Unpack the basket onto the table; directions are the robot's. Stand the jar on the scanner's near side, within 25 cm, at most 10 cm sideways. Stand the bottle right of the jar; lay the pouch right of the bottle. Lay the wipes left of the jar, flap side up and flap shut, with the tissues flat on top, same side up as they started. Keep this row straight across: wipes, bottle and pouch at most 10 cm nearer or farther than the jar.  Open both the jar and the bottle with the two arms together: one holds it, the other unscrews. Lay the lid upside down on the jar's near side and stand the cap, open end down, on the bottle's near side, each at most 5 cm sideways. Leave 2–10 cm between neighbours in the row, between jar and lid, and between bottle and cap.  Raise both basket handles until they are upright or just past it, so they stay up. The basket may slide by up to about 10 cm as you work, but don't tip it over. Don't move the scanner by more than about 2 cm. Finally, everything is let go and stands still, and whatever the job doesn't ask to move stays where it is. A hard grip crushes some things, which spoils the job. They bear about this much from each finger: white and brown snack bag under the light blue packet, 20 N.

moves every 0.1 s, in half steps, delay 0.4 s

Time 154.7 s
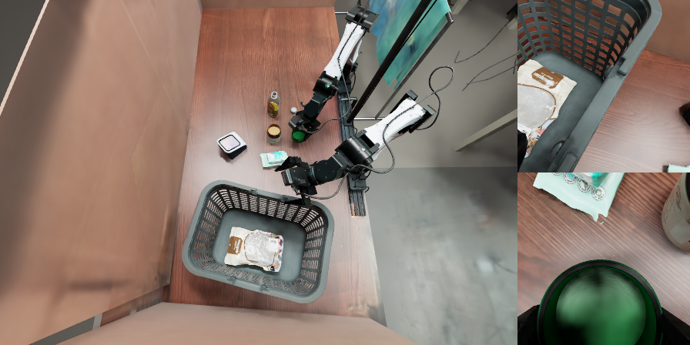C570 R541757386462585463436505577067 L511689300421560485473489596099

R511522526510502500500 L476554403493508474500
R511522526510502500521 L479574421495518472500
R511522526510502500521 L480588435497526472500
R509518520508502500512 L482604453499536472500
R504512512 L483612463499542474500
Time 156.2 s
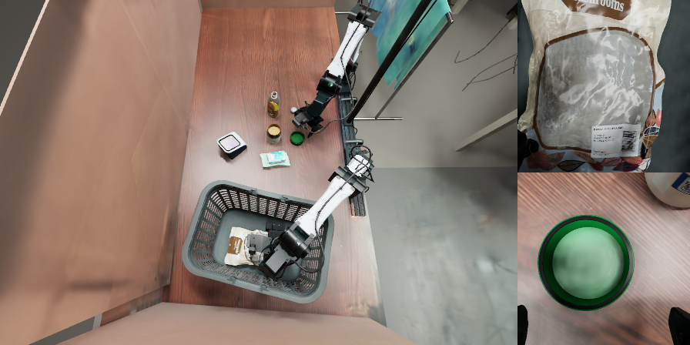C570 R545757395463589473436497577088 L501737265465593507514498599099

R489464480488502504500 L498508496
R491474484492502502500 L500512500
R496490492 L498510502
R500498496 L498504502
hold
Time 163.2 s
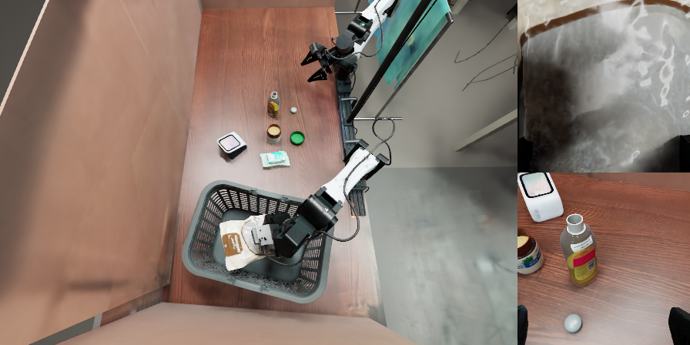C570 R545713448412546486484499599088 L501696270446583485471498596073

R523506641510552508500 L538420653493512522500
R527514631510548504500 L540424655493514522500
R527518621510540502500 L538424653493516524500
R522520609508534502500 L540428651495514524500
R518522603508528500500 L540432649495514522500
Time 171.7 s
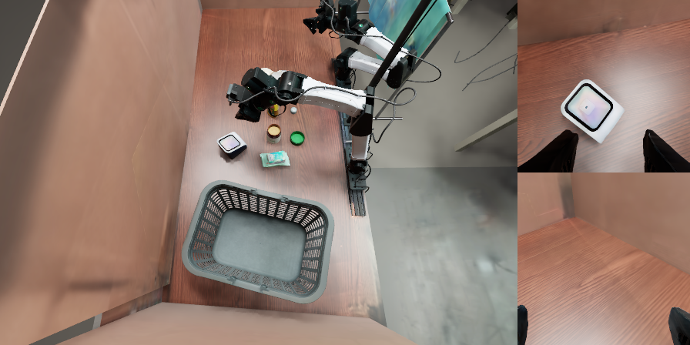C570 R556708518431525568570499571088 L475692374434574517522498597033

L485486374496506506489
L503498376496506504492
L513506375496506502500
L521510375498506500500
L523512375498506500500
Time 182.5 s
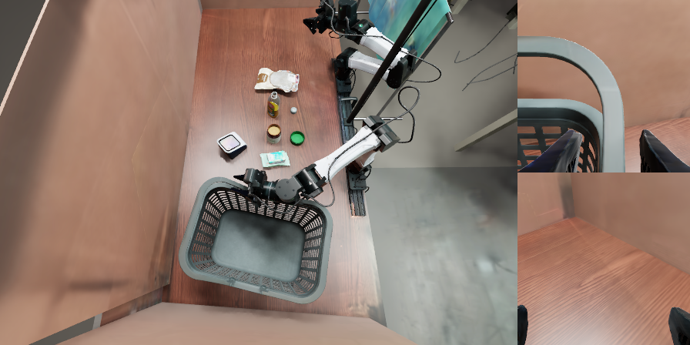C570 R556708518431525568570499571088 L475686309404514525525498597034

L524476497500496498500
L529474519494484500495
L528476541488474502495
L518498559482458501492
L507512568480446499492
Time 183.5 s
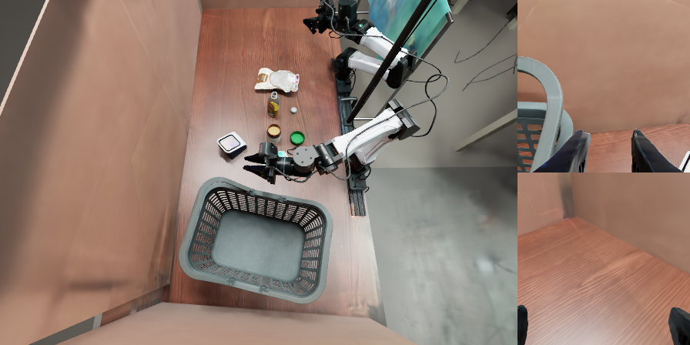C570 R556708518431525568570499571088 L484680327401513507508506599021

L452538444475420485495
L454524444476422489495
L456512448474424493495
L474504459480444495500
L491500472486462495500
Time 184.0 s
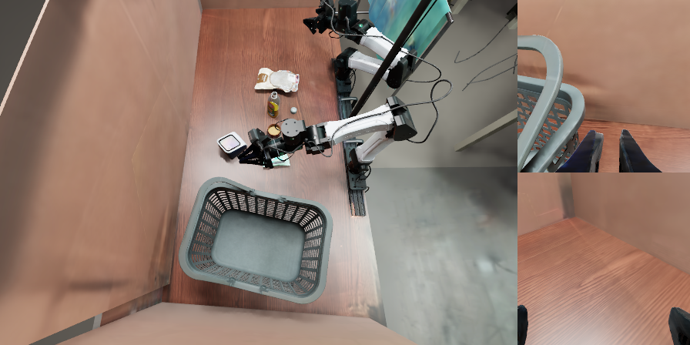C570 R556708518431525568570499571088 L477688327408519466469520593005

L501492482492478498500
L496488494494488498506
L492496500494492498500
L490496504494494498500
L490502504496496496500
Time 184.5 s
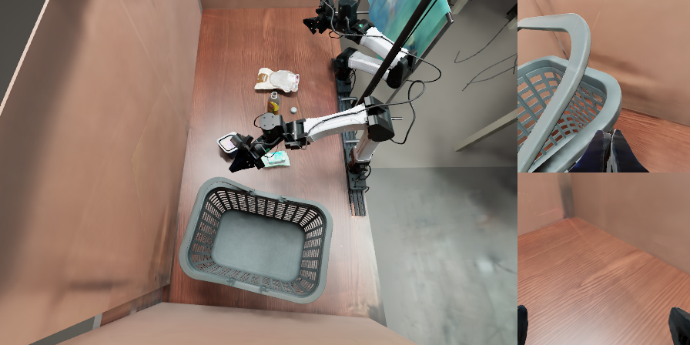C570 R556708518431525568570499571088 L473690321423516439444529578000

L494504502
hold
hold
hold
L498502502
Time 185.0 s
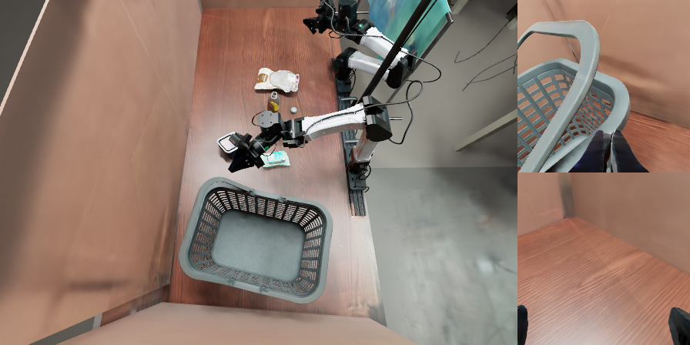C570 R556708518431525568570499571088 L472689321425515436442531575000

hold
hold
hold
L483502485500498500500
L467502469500496500500
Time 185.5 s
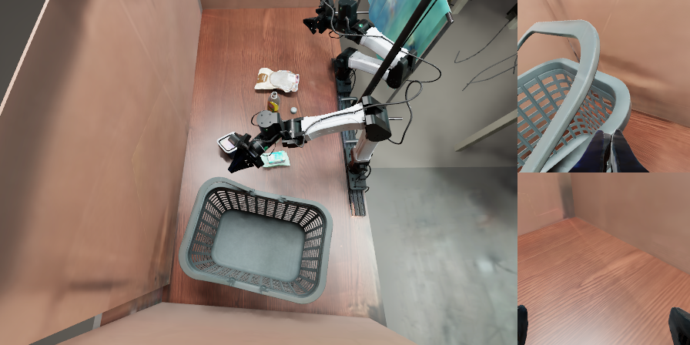C570 R556708518431525568570499571088 L472689321425515435442532575000

L452508454
L450512442
L450512436
L448512440
L465508461
L483506479
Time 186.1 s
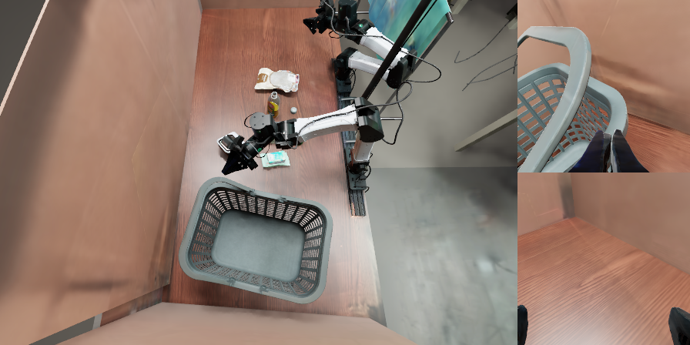C570 R556708518431525568570499571088 L465690316427515433440532573000

L501472486
L511438482
L527412475
L541392472500500510500
L559382474500500512500
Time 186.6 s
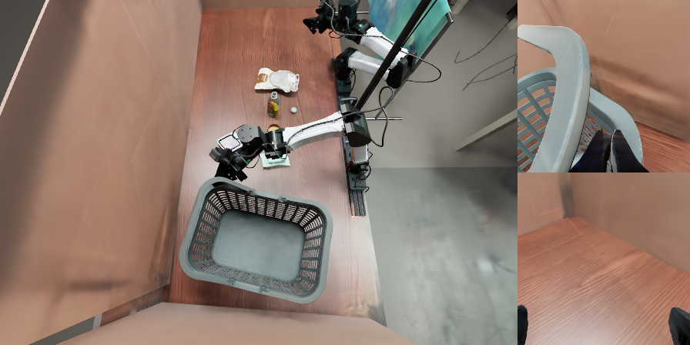C570 R556708518431525568570499571088 L458692310427517434441533573000

L573374469499498516500
L591378461499494518500
L598392458499494516500
L603422462498494512500
L599454464498496506500
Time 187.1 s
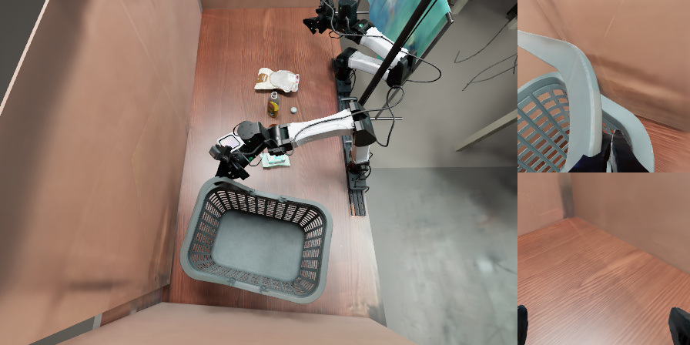C570 R556708518431525568570499571088 L463683309426522436445535576000

L591480465
L583496469
L559506476
L537508483
L524510487
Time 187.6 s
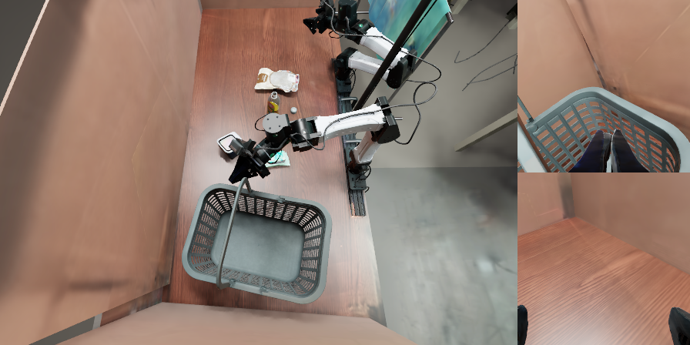C570 R556708518431525568570499571088 L479667304426514435440530574000

L520514489
L520514489
L520514489
L516510489
L512510488
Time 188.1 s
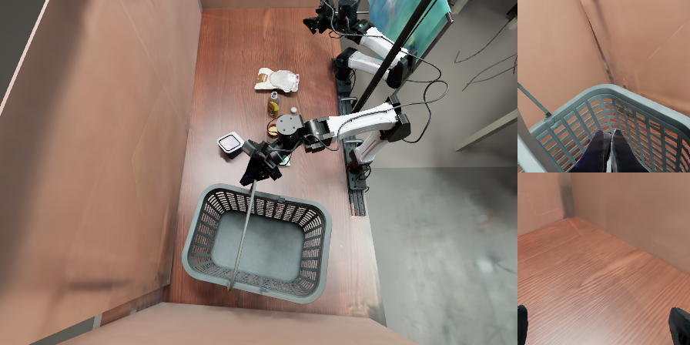C570 R556708518431525568570499571088 L484665302426514434440530574000

L508510488
L508510488500494498500
L506508490500494498500
L504508490
L502508490
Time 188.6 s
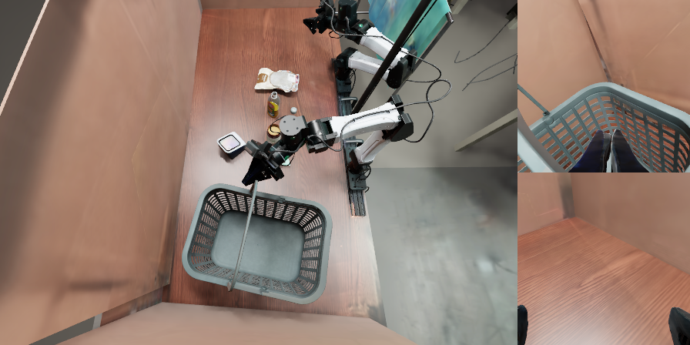C570 R556708518431525568570499571088 L486666302425514436442530575000

L502508492
L502508494
L500508496
L498508498
L498508498
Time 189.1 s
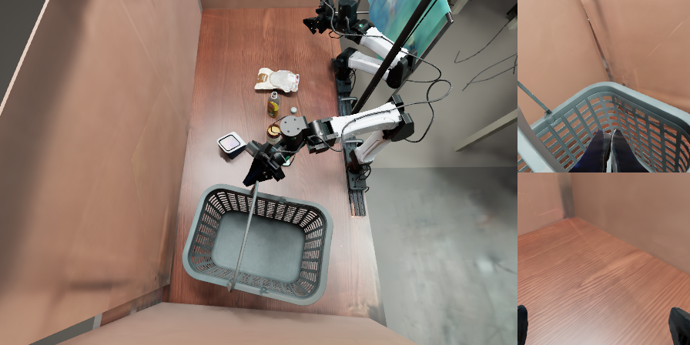C570 R556708518431525568570499571088 L486666302425514435441530575000

L519502525
L540496555
L559496568506508496514
L565486572512516502507
L568484559524530505500
L564488554534542507500
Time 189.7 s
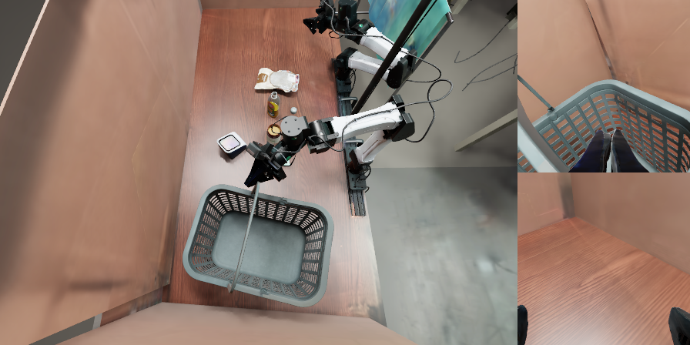C570 R556708518431525568570499571088 L489668303427517433440532573000

L556492554540554510500
L546496562544564510500
L542504562544572508500
L538506561542576506500
L538508551536580507500
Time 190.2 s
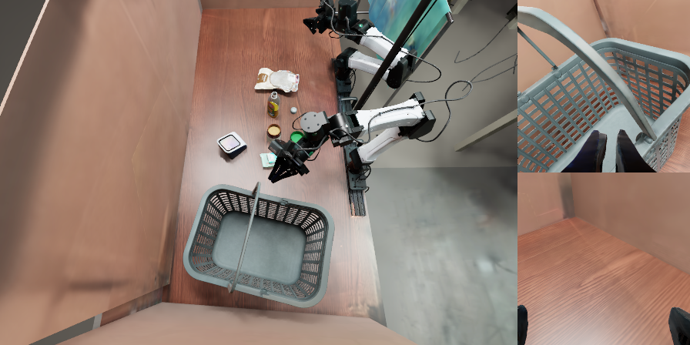C570 R556708518431525568570499571088 L508673306426532441448529581005

L538506545530584505500
L537506529520588505500
L532498511512592510500
L528480487499592518500
L525468471489592526500
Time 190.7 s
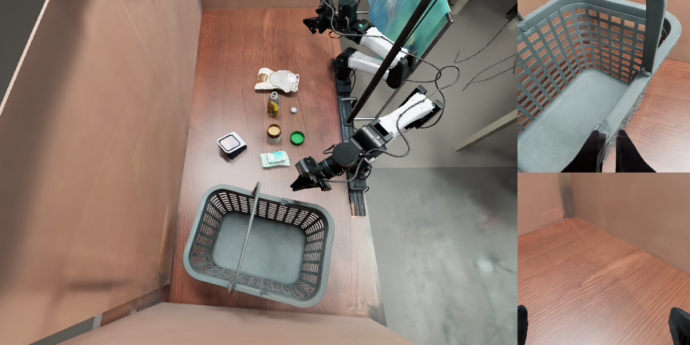C570 R556708518431525568570499571088 L525684301419551471469505595005

L499448484475574537500
L476436493466554543500
L470434505467534535500
L470438511479522529500
L472446511487516525500
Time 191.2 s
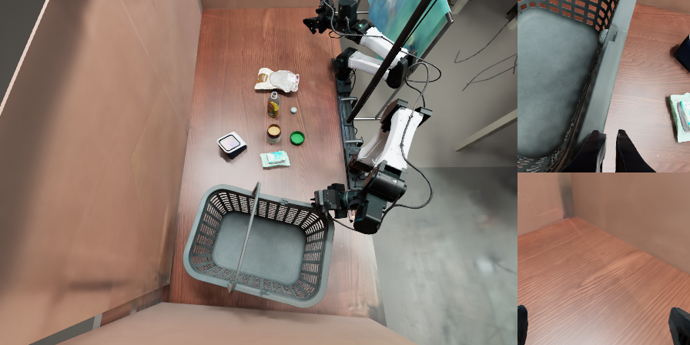C570 R556708518431525568570499571088 L539696294422561516506482598004

L474450513493514522500
L476456513497512520500
L482470513501508514500
L486484511502506510500
L492492506502502504500
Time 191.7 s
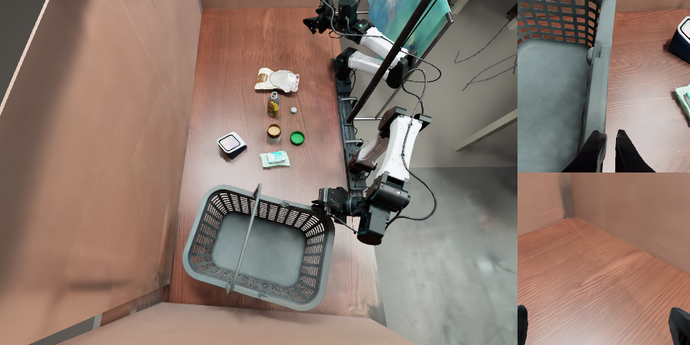C570 R556708518431525568570499571088 L537692293419556517519497598004

L496496502
hold
hold
hold
hold
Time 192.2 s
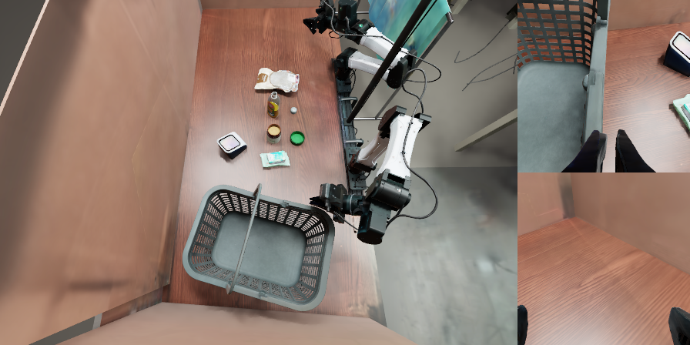C570 R556708518431525568570499571088 L535688294416551520522499597004

L498506496500500500500
L498510492
L498514492502502500500
L498518492502504498500
L498518492
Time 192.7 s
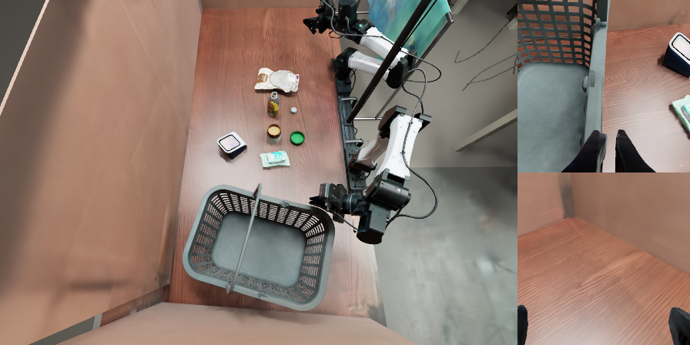C570 R556708518431525568570499571088 L535688294416550520522499598004

L498514494498506500500
L500514496
L500516498
L500516500
L500520502
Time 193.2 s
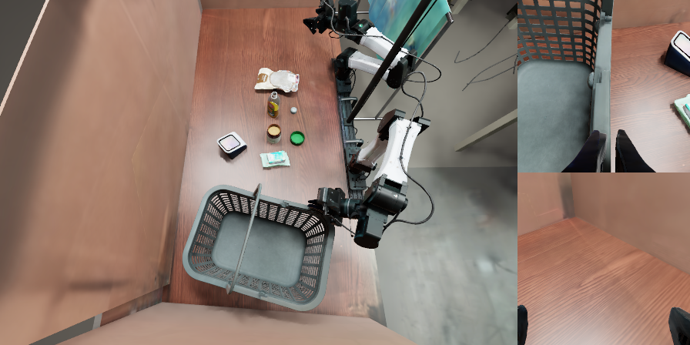C570 R556708518431525568570499571088 L534691292417551521523497597004

L502528504
L504532508
L504532508
L504530508
L504530508
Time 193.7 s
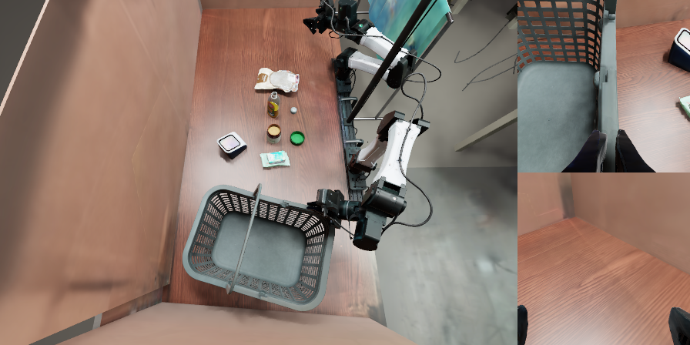C570 R556708518431525568570499571088 L533692291416551521524500597004

L504530510
L504530510
L508534510
L500500500500500500500
L500500500500500500500
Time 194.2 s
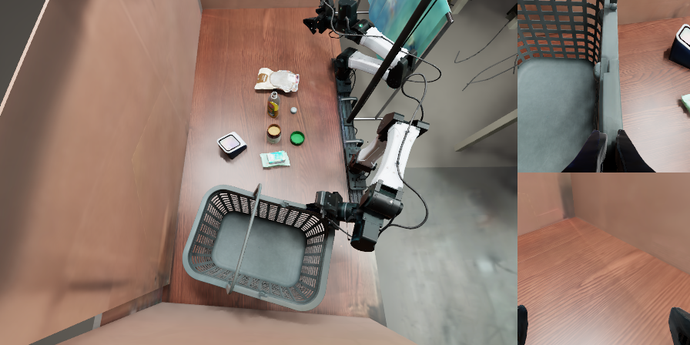C570 R556708518431525568570499571088 L533695291416550521524500597004

hold
hold
hold
L502500500502500494500
L502496500502500490500
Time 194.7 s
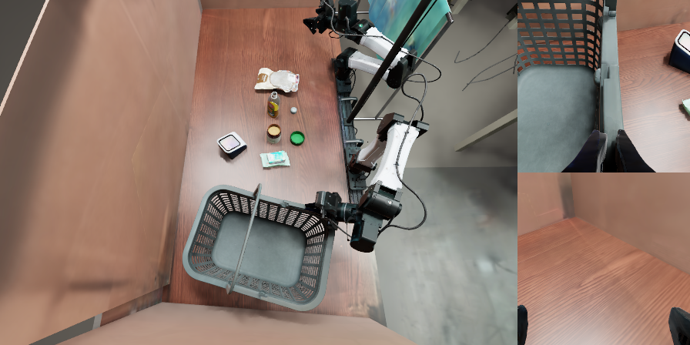C570 R556708518431525568570499571088 L532694291415547522525500597004

L506498500502500492532
L512504502500498494532
L510510500500498494515
L510510500
L508514502
L508518502
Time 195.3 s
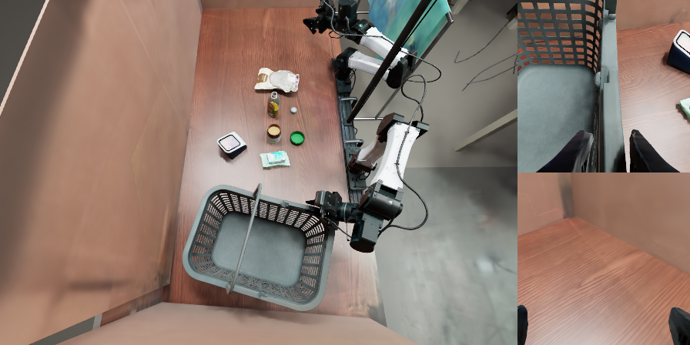C570 R556708518431525568570499571088 L532693291416549523525499597035

L508520502
L510522504
L508522504
L508520504
L508516504
L510516504
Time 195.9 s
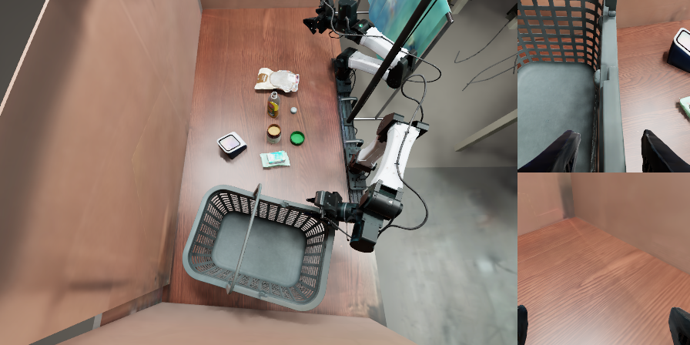C570 R556708518431525568570499571088 L533693291416550522525499597035

L510516502
L506512504
L504506502
L504500502
L504496500
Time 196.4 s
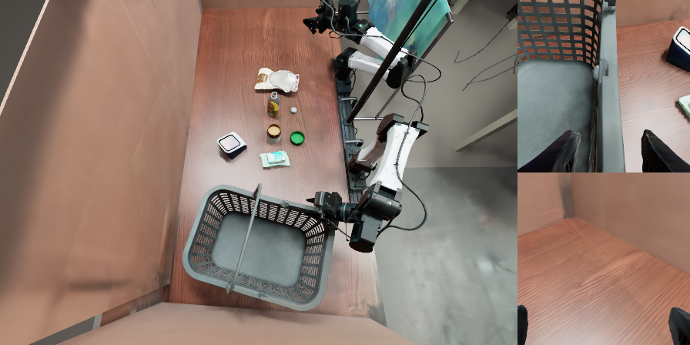C570 R556708518431525568570499571088 L533695291417550523525497597035

L502494500
L502496500
hold
hold
hold
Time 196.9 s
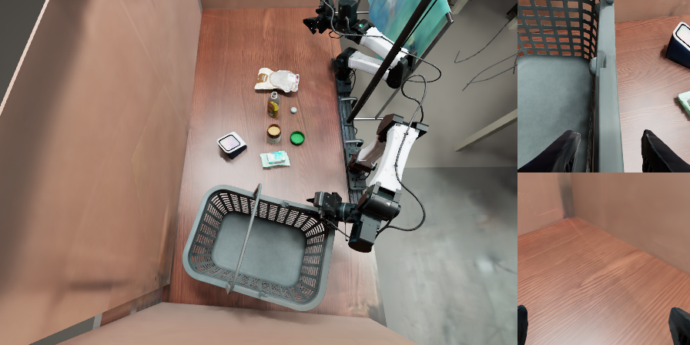C570 R556708518431525568570499571088 L533696291417551523525498597035

L500500500500500500495
L500500500500500502495
L500500500500500500493
L500500500500500500493
L500498500500500502493
L500498500500500502493
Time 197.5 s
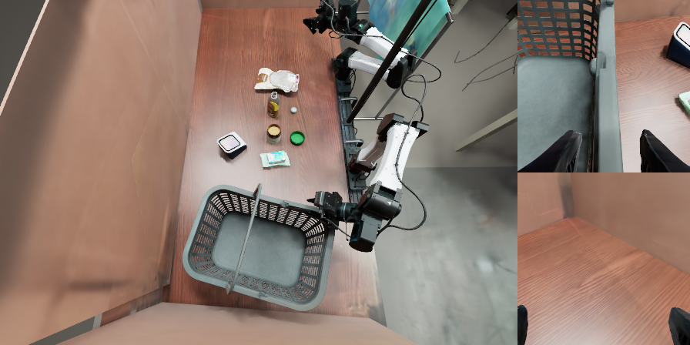C570 R556708518431525568570499571088 L533696291417551523525498597031

L500498500500500500493
L498498502500502500493
L498498500500502500493
L498500500500500500493
L498500500500500500494
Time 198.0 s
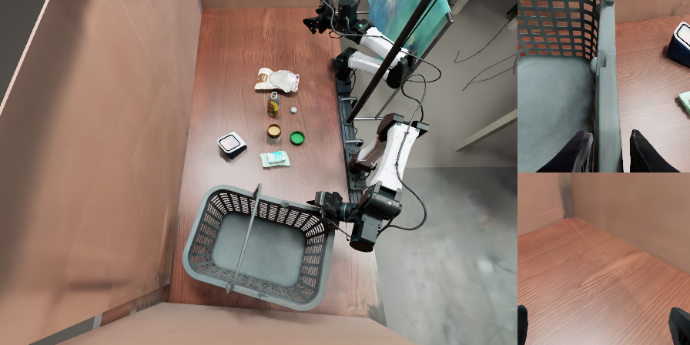C570 R556708518431525568570499571088 L534696291417551522525498597019

L498500500500500500495
L498500500500500500495
L500500500500500500506
hold
hold
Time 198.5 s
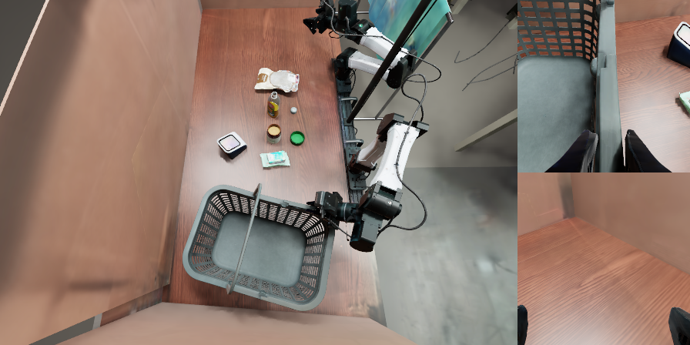C570 R556708518431525568570499571088 L534696291417551522525498597015

hold
L498498500500500496500
L498494502498500492500
L498490500495500484500
L498486496493500476500
L496484494491500472500
L492482494491500470500
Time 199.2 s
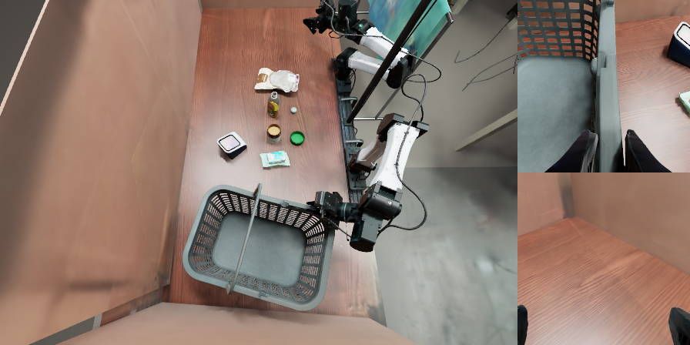C570 R556708518431525568570499571088 L534696291417551522525499597015

L490482494491500466500
L488482494491500466500
L486484495491500468500
L486486497493498470500
L486488497493498474500
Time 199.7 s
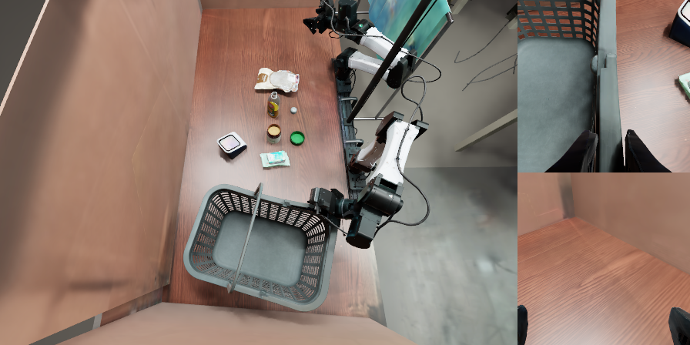C570 R556708518431525568570499571088 L534692292429568519525499597015

L486492497495498480500
L488496496498498488500
L490498496500498494500
L492502498502500496519
L492502498502500498519
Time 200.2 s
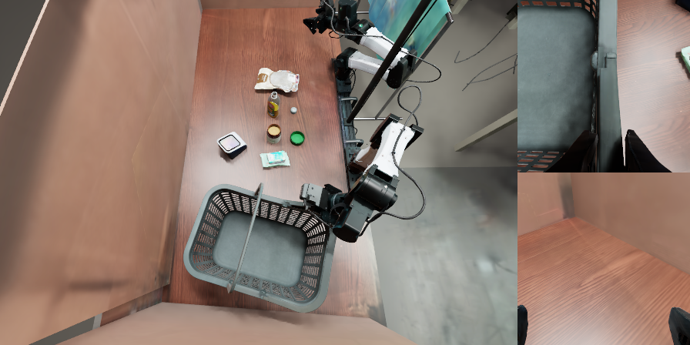C570 R556708518431525568570499571088 L533689292445582515525500597015

L492504496502500498511
L492506498
L494506498
L498504498
L492482502504498510500
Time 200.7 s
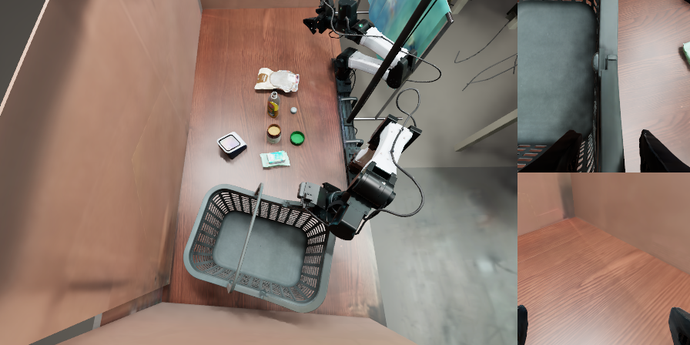C570 R556708518431525568570499571088 L532688292446583514525501597033

L484462509507496522500
L495450528507482528495
L512446550505468526495
L539446577503450522492
L557450588503438518492
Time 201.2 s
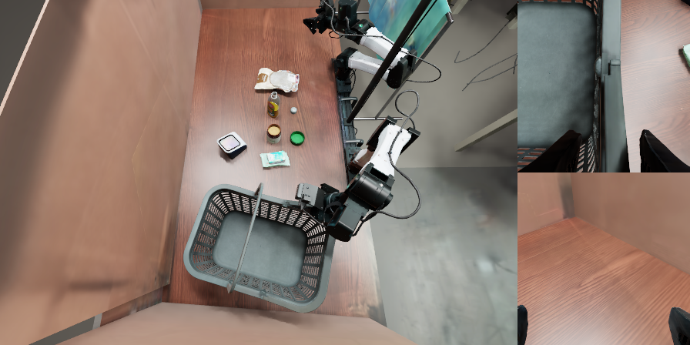C570 R556708518431525568570499571088 L530687292444582515525499597033

L561474574505434518492
L558498544505430520492
L550524506501430526492
L545538482497432532492
L547546468495434536494
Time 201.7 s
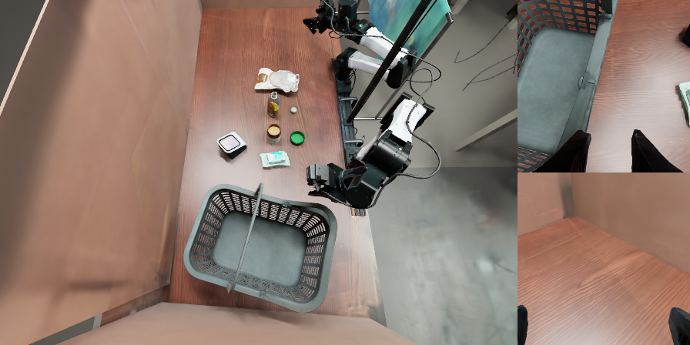C570 R556708518431525568570499571088 L536677305429570495499506600021

L547548464493436538495
L547550460492438540495
L548550458490438540495
L548552456490438540500
L550552452488436540500
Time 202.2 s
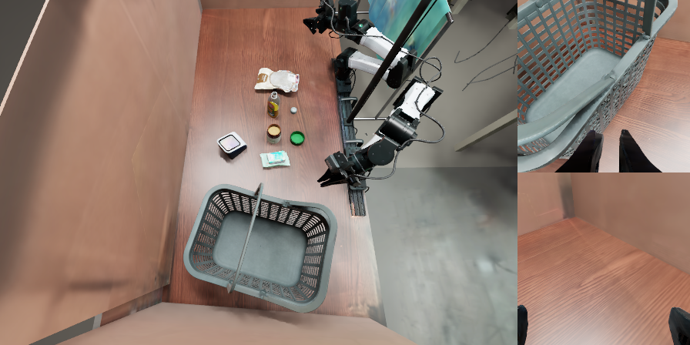C570 R556708518431525568570499571088 L543679304421545459459509591005

L543542460495450526500
L535536469504464510506
L525518479502476504500
L518510487500486502500
L514512491498490502500
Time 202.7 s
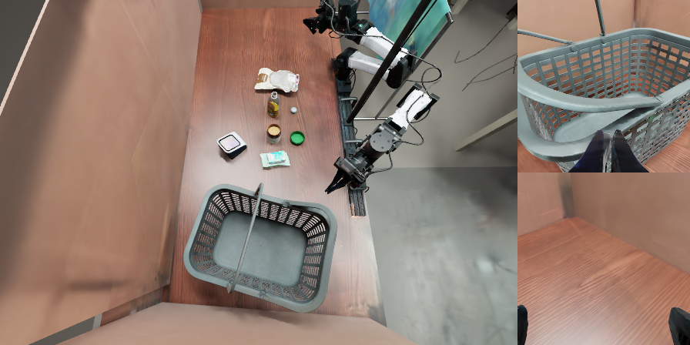C570 R556708518431525568570499571088 L548685299429515432431502573000

L512512494498492500500
L508510494
L504506496
hold
hold
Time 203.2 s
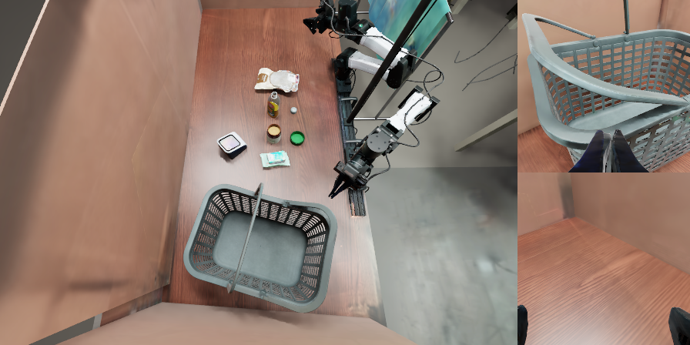C570 R556708518431525568570499571088 L551687297434515426425500566000

hold
hold
L497510486
L495522472500498500500
L482530459
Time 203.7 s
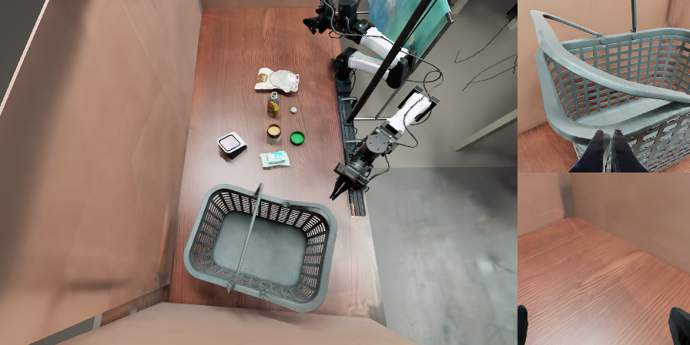C570 R556708518431525568570499571088 L551688296436515424424501565000

L468534455506500496500
L460528453506502496500
L458524454504504496500
L473516469
L487508486
L486466497
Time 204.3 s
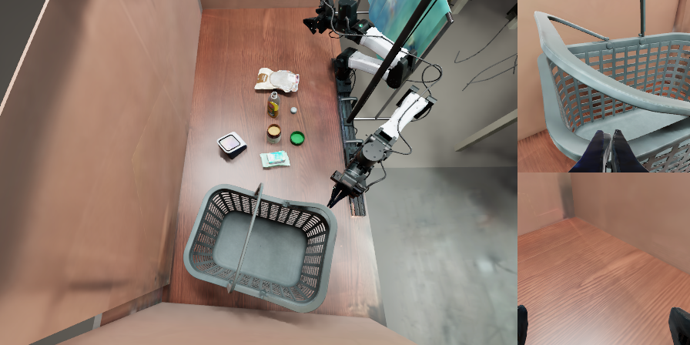C570 R556708518431525568570499571088 L547690288438513423422500563000

L478434499
L466406499
L460392502494500504500
L454398502494498504500
L450402504496496504500
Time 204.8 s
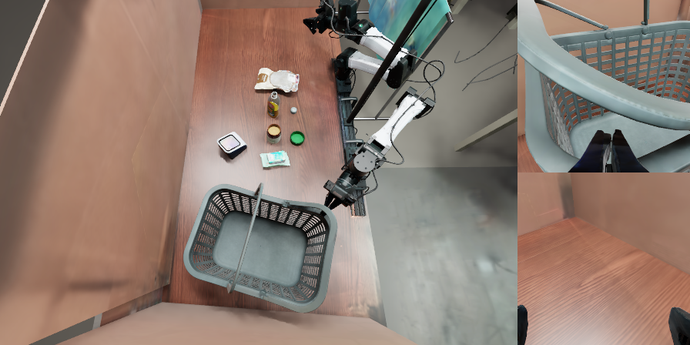C570 R556708518431525568570499571088 L543693284438518424423500564000

L444412508496496504500
L440420510496494506500
L436434510498494506500
L436444510498494504500
L438456510498494504500
